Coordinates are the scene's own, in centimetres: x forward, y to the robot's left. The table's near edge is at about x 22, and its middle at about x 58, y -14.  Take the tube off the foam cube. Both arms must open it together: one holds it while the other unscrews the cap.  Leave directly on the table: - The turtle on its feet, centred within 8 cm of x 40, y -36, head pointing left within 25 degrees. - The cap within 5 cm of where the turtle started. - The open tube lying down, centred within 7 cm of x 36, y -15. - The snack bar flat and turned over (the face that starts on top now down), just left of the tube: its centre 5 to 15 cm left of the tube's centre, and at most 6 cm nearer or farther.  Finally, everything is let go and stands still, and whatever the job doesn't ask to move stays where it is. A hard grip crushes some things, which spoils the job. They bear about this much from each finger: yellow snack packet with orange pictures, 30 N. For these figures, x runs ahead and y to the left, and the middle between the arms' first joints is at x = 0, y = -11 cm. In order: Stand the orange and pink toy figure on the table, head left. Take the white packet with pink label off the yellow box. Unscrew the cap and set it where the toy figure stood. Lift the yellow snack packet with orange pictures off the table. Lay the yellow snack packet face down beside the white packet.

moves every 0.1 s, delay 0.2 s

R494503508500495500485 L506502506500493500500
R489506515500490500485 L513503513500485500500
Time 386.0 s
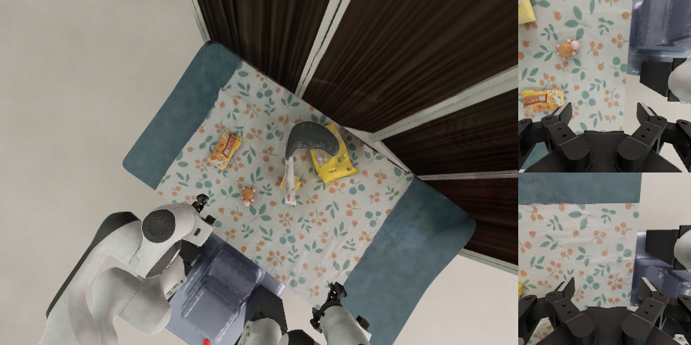C588 R548731157500600501443501418085e482646058 L446732225501600497444498417085e378646130

R475514533500478500488 L528507527500468501500
R463521549500468500500 L541512540500455502500
R454527560499461501500 L550516550499445502500
R450531565498459501500 L556520555498441502500
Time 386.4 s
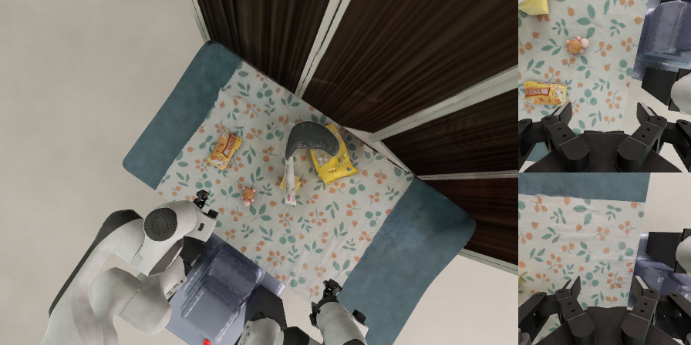C588 R544733163502600502457502410070e486645060 L451732230503600500466501406085e383644135

R451531566498458502500 L558521557497439502500
R452531567498457502500 L559521558497438501500
R453532567498457502500 L560520559497437501500
R454534568497457502500 L560520559497437500500
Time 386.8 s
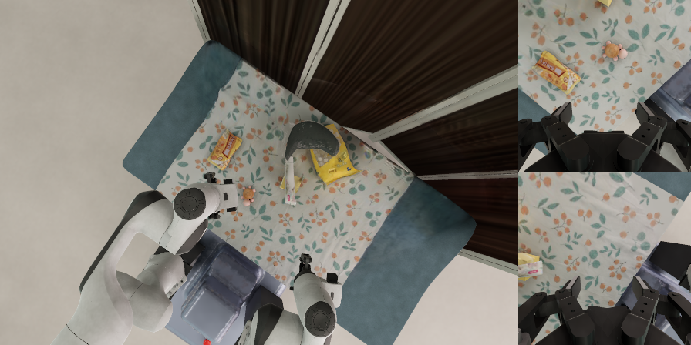C588 R529741181502600502499502400070e494640071 L466736245501600502526502404085e398639150

R453536568497458502500 L558519561497437500500
R454538568498459502500 L557520562498437501500
R455541567498459502500 L557520562498438501500
R455543566498459501500 L557520561498438501500
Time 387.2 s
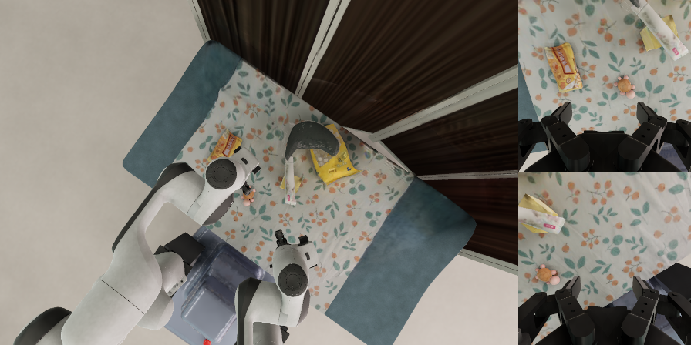C588 R515749199501600501541501409070e500638090 L482740260501600501579500439085e410640170

R456544566498459501500 L548517550498449501500
R457545566498459500500 L539515539498460502500
R458546567498459500500 L525510524498476503500
R458547567499459500500 L513506513498487503500
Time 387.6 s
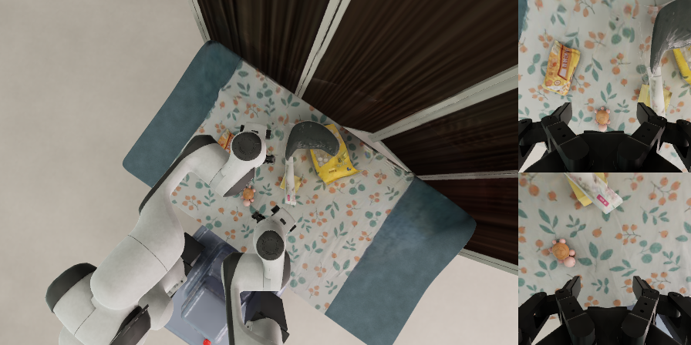C588 R501760216500600501574501433070e502641111 L496744275503600501599498490085e418645187

R463549561499464500500 L505502507499493503500
R468552554499468500500 L500501504499496503500
R479556538499478499500 L498501502499498503500
R488559526499487499500 L498502501499499503500
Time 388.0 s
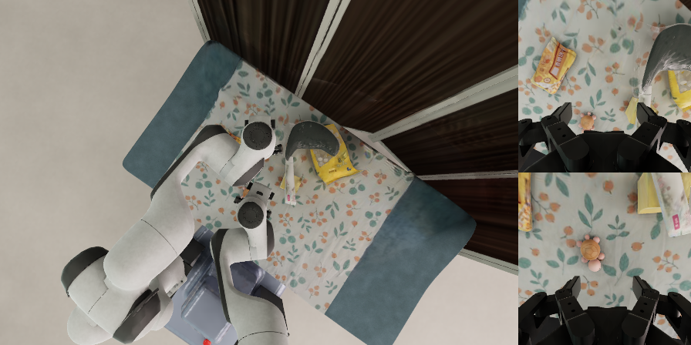C588 R489772232500600500593501464070e502649130 L500745278503600500600497500085e421648193

R495551516500493499500 L500503501
R498541510500496500500 L501503501
R500525508 L501502500
R501512507
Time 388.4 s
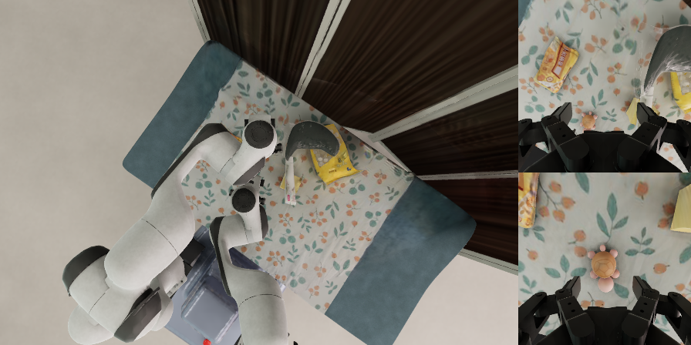C588 R486788237499600499596501473070e503657141 L499746278500600500600500501085e421648193

R502505506
R502502505
R502503504
R502504503
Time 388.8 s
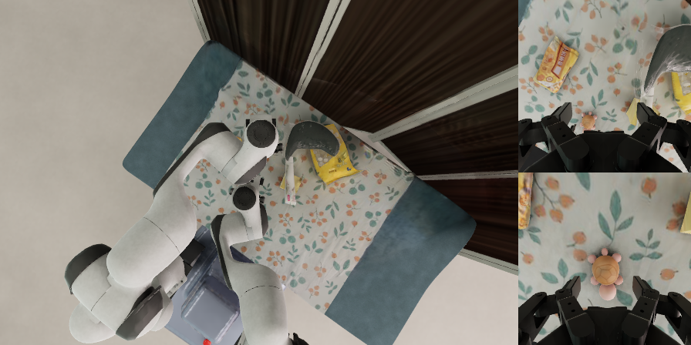C588 R485790238499600499596501473070e503659144 L500746278500600499600500501085e422648194

R502504502
R501504502
R500503501
R499502501
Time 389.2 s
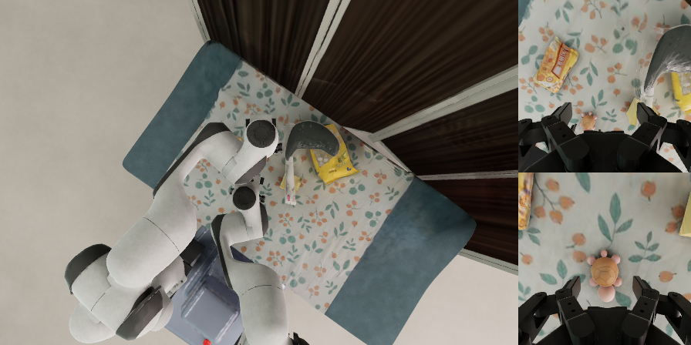C588 R486790238500600500597500475070e503659144 L500746278500600499600500501085e422648194

hold
hold
hold
hold
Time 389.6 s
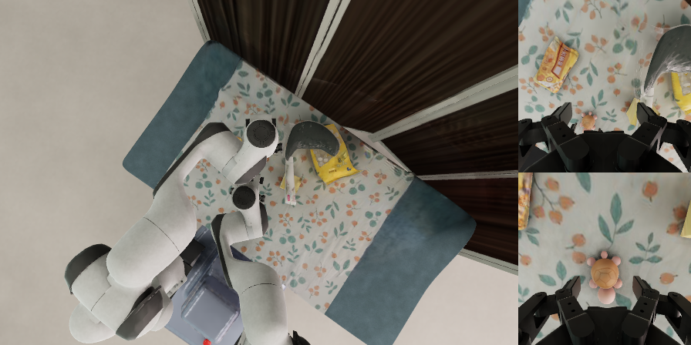C588 R486791239500600500597500476070e503660145 L500746278500600499600500501085e422648194

hold
R500502499500496500500
R498505499500491500500
R498510499500492500500
R498514499500495500500
R498517499
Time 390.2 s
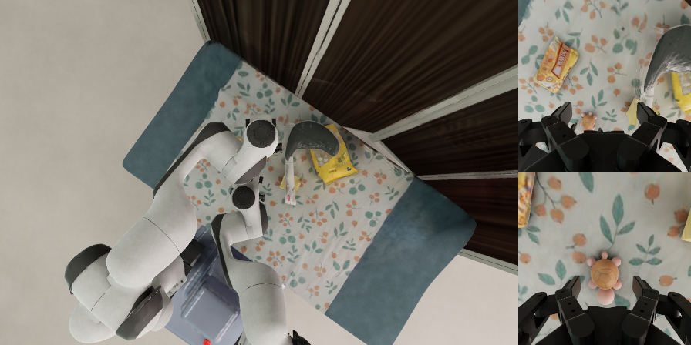C588 R486792239500600500598500481070e503660145 L500746278500600499600500501085e422648194

R498518499
R498518499
R499517500
R499514501
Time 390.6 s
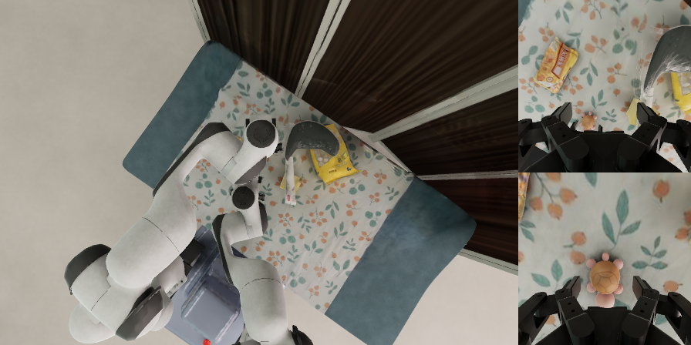C588 R485797238500600500599500483070e503662147 L500746278500600500600500501085e422648194

R500511501
R500506502
R499502501
R499500501
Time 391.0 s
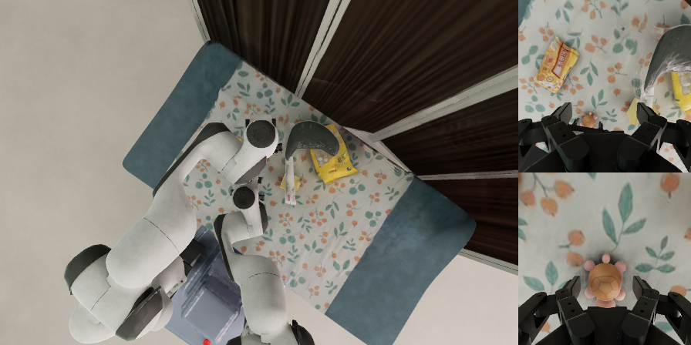C588 R486801238500600500599500483070e503664149 L499746278500600499600500501085e422648194

hold
R499500501500500500460
R500500501500501500460
R500500500500501500460
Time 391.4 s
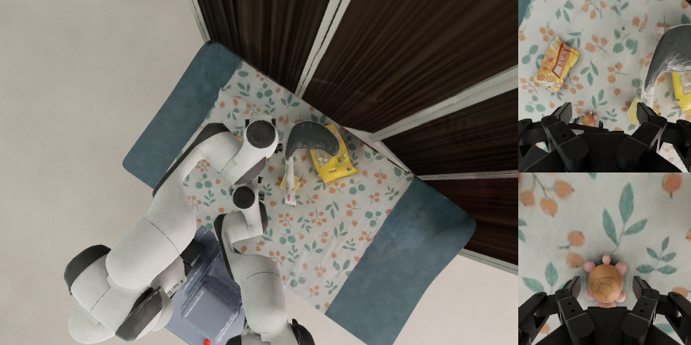C588 R485801238500600500599500484067e503664149 L499746278500600499600500501085e421648193

R500500500500501500460
R500501500500501500460
R500501499500501500460
R500501499500501500464
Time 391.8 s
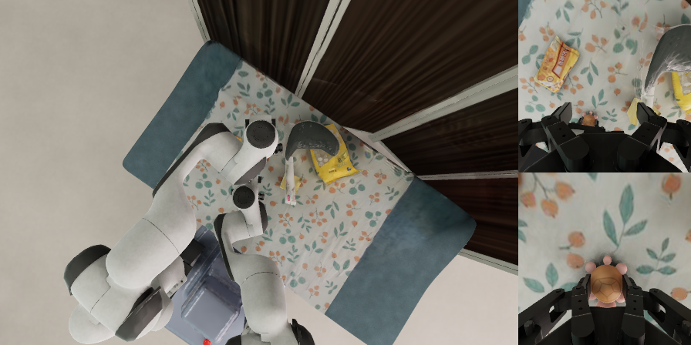C588 R485800239500600500599500484036e503664149 L499746278500600499600500501085e421648193

R500501499500501500464
R500501499500500500464
hold
hold
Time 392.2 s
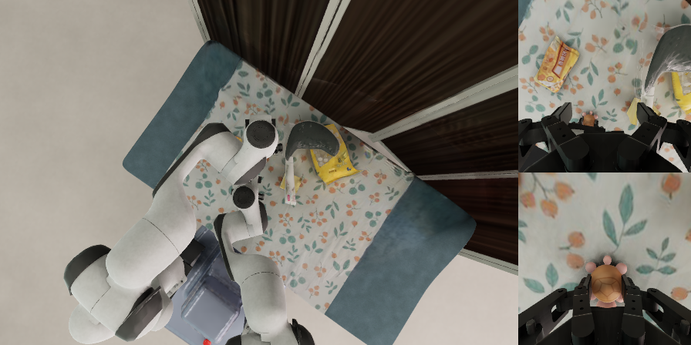C588 R485801239500600500599500483036e503664149 L499746278500600499600500501085e422648193

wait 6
R498493497 L507504496
R496487494 L514509491
R496473487500501500490 L531518480
R495460479500503500490 L546528472
R513455464499516500490 L558535466
R532454450499529500490 L563540464501497500500
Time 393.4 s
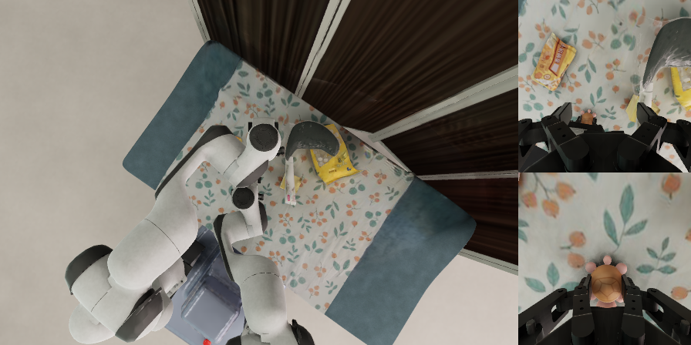C588 R485798238500600501598500483036e503662147 L504748273500600499600500499085e423649193

R550458439498539501490 L561543467502497501475
R560461433498544501490 L557543472502497501475
R563464432499546501490 L544546484502497500479
R560465432500546501490 L532549495502496500488
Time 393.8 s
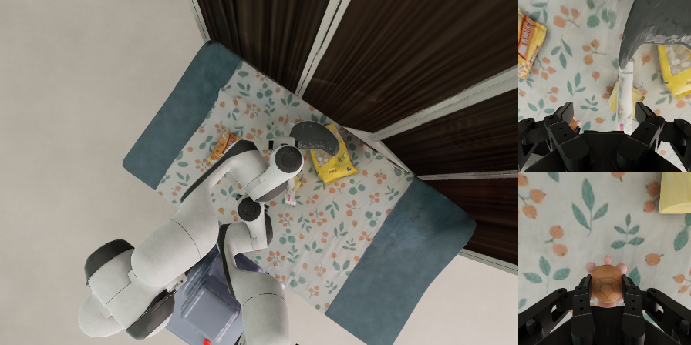C588 R496789227501600500588499452036e504653136 L520759260500600498600500498072e430652195

R557470434501546501490 L520544504502496500500
R555475435501546502490 L513537509502496500500
R555483437502546502490 L510523510502497500500
R555490439502547502490 L509513510502497500500
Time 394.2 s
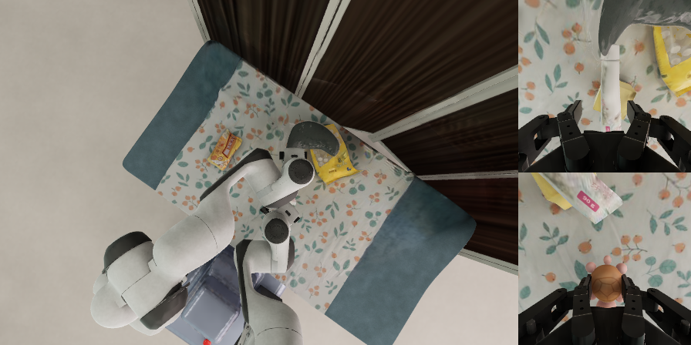C588 R516782210502600498557498418036e507645122 L526771256500600498600500499060e435657198

R555499441502547501490 L509506508503497500500
R555506443502547501490 L509503508503497500500
R554511445502546501490 L509503507503497501500
R555514446502546501490 L508504507502497501500
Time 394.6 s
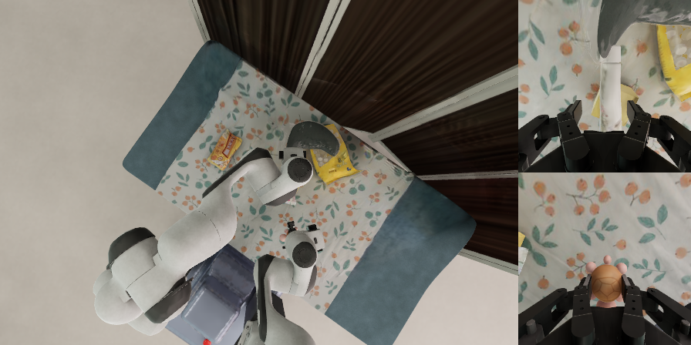C588 R535783193501600498512498401036e509642113 L526774257501600498600499499060e436658199

R555516447502546501490 L508505505
R555517448502546501490 L506505503
R543518460502538501490 L503504502
R532519471502529501490 L501502502
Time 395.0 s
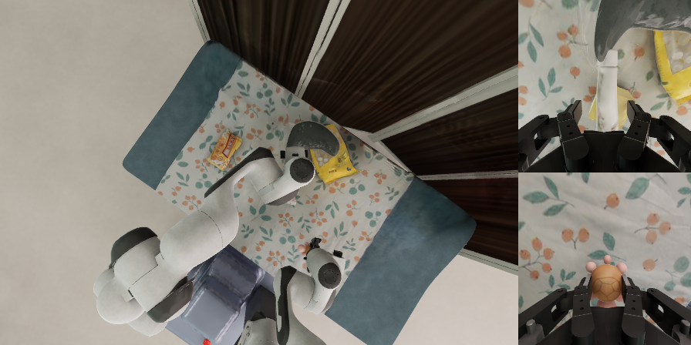C588 R553788177501600499466499406036e514641111 L528774258500600500600500501060e437659200

R516520485501518501490
R505520495501510501490 L498498500
R499520500501505501490 L498498499
R498519502501503501490 L498498498
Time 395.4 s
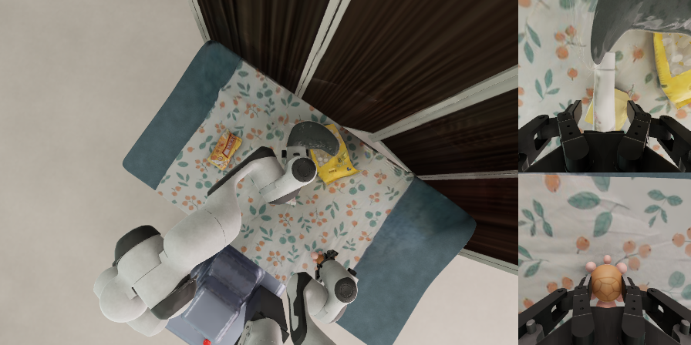C588 R562794169501600499446500416036e518643113 L529775259500600500600500502060e438660200

R497516502 L498498498
R498512503 L498498498
R499507503 L498498498
R500503504 L498498498
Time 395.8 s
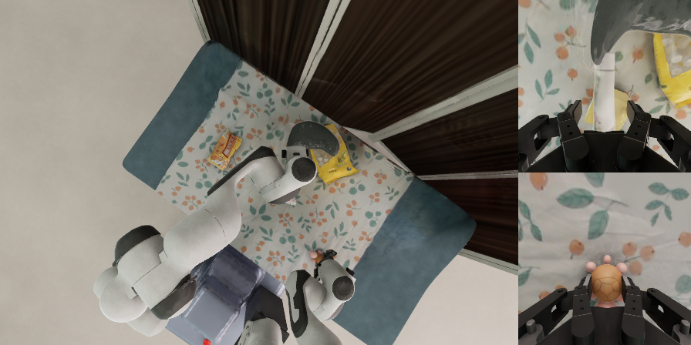C588 R561799169501600499444500417036e520645118 L529775259500600500600500502060e438660200

R501500504 L498498498
R501500504 L498498498
R501500504501501502529 L499498498
R501500504501501502529 L499498499
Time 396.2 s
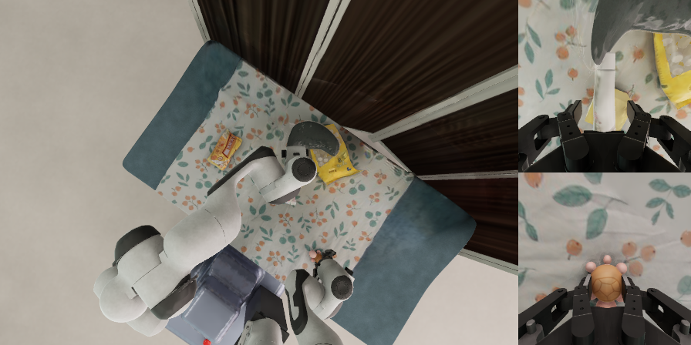C588 R561800169501600499444500417036e520645119 L528775259500600500600500502060e438660200

R501500503501500501529 L499498499
R501500501500499501522
R500500500500499501513
R499500499500500501505
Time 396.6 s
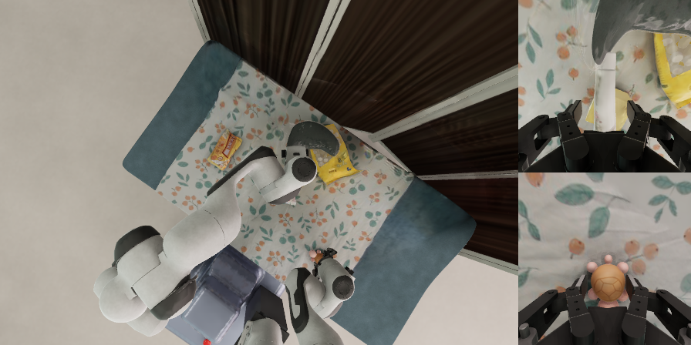C588 R561800170501600500443500418060e520645119 L528774259500600500600500502060e438660200

hold
L499501498
hold
hold
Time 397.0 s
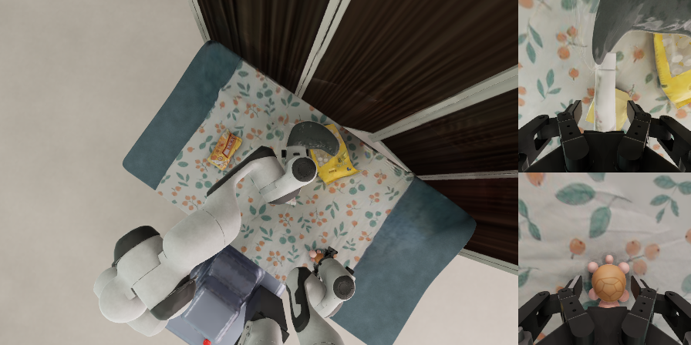C588 R562800170500600500443500418065e521646119 L528774259500600500600500502060e438660200

hold
hold
hold
hold
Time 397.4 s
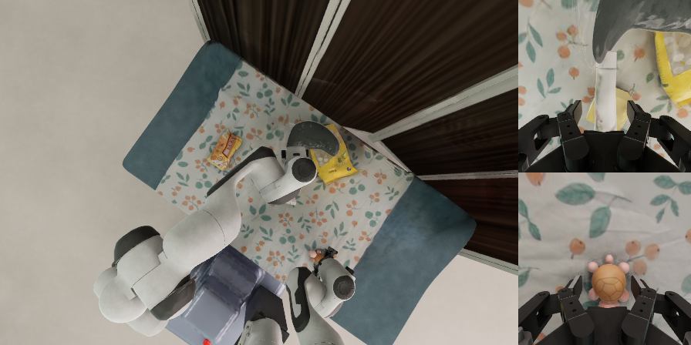C588 R561800170500600500443500418065e521646119 L528774258499600500600501502060e438660200

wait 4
L502505501
L503509501
L503515501
L504520502
L505525503
L505528504
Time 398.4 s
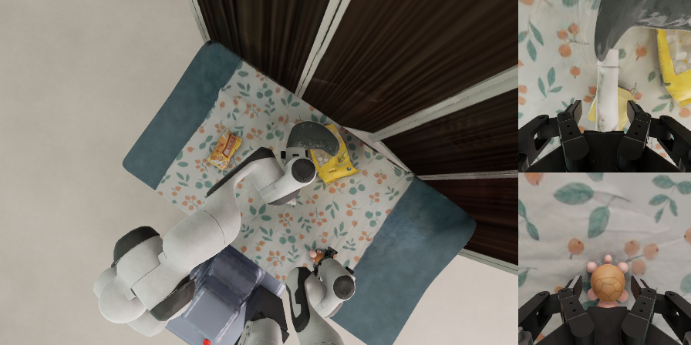C588 R561800170500600500443500418065e521646119 L527776257499600499600501502060e438660200

L505526505
L505523507
L505516508
L505511508
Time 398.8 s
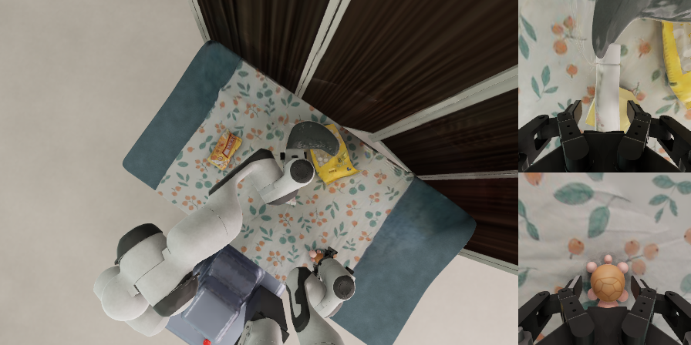C588 R561800170500600500443500418065e521646119 L527782256499600498600501502060e439662201

L505508508
L505506508
L504506507502500500460
L504505505502500500460
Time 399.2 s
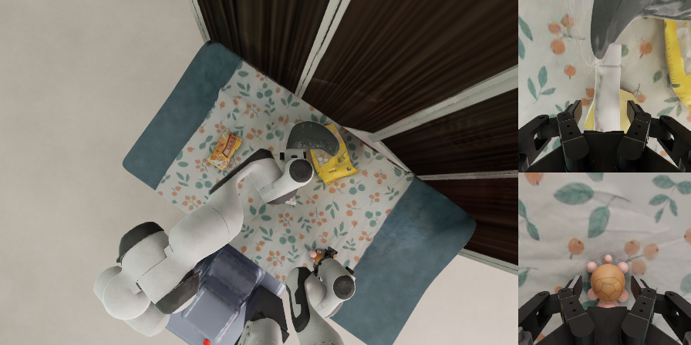C588 R561800170500600500443500418065e521646119 L527783257500600498600500502060e440663202

L504503503501500500460
L503501502501499500460
L502500501500499500463
L500499500500499500472
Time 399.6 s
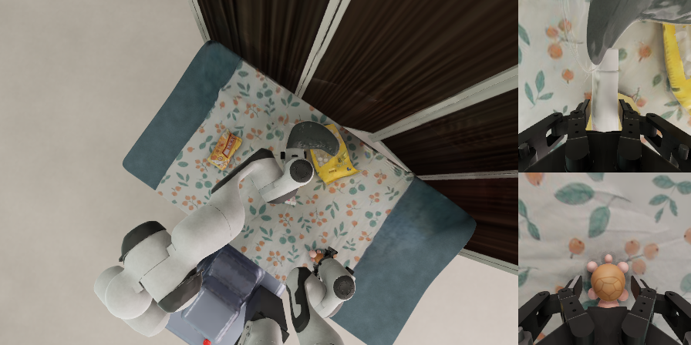C588 R561800170500600500443500418065e521645119 L528785258500600500600500501029e441664202

L500500500500499500472
L499500500500499500472
hold
hold
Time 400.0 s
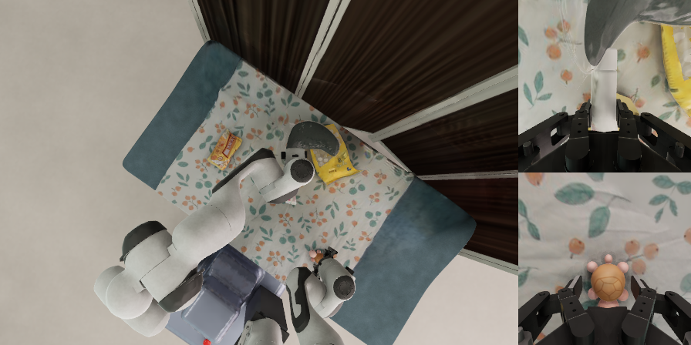C588 R561800170500600500443500418065e521645119 L529784258500600500600500501028e441664202

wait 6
R500492500 L500499499
R500485500 L501498498
R498466502500500500490 L504496494
R497450503500500500490 L506493491
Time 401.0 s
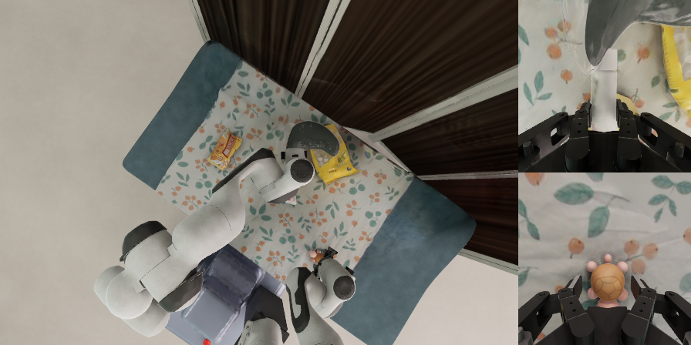C588 R561799170499600500443500418065e519644117 L529784259500600500600500502028e441664202

R488437512503502504493 L510492483
R479430520505505508500 L512490477
R470427528507507511500 L513487471
R465428534508507513500 L512484468
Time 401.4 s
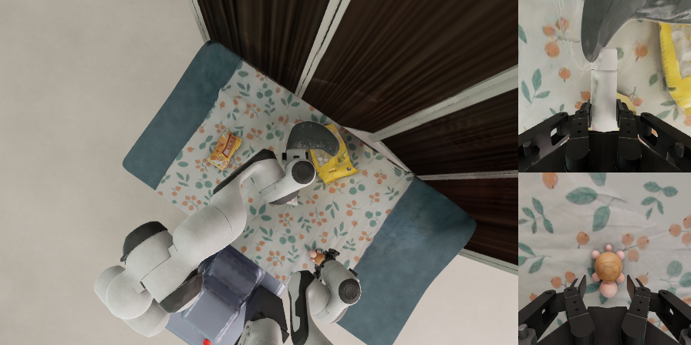C588 R559785172495600502442499418055e514641106 L531784256500600500600500502028e442664201

R464429536509507514500 L506472467
R464431537509507515500 L500460467
R464434538508507515500 L486453470499510498490
R464436539508507515500 L475450472498520495490
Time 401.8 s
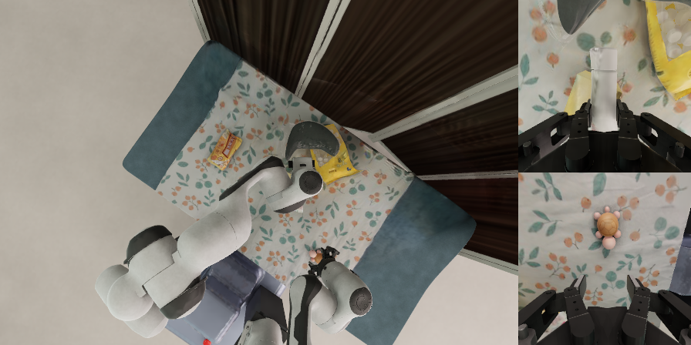C588 R548763182481597512437497422055e506638092 L536781249501600501600499501028e442661198

R462443541507508515500 L461455476497534490490
R474463530504507510500 L461467482497530491490
R472468532503507510500 L456473487498535488490
R482482522501505507500 L463481488499529490490
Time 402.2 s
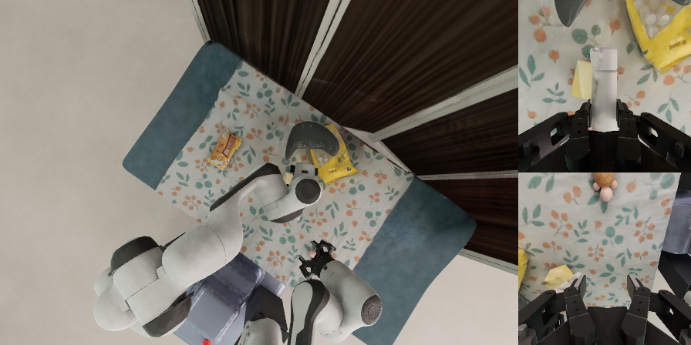C588 R536744193467592523434495425055e503638084 L532769244508600499597492478028e435654193

R473480531501506510500 L463481486499534488490
R482487524500505508500 L469483486499530489490
R473483534501506511500 L467480486499535488490
R482490527499505508500 L470481488500531489490
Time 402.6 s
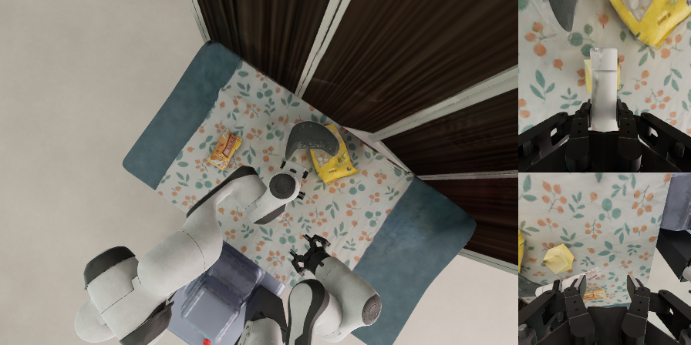C588 R528738200460587528432492428055e503638084 L523765243517598493585482451028e426648189

R472489537500507510500 L467480488501535487490
R481495530499506507500 L470483488501530488490
R470494540500506510500 L466482487501535487490
R481498532499505508500 L470483486501530489490
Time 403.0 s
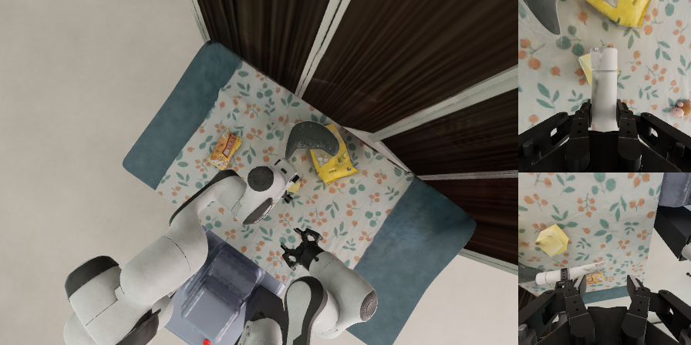C588 R519732207453582532430487430055e503638085 L516761243525596487563474427028e421645185

R472496541500507510500 L468482485503532485490
R483500533499506507500 L472484485505527485490
R473497542500507509500 L468484484507530481490
R483500534499506506500 L471485485507527483490
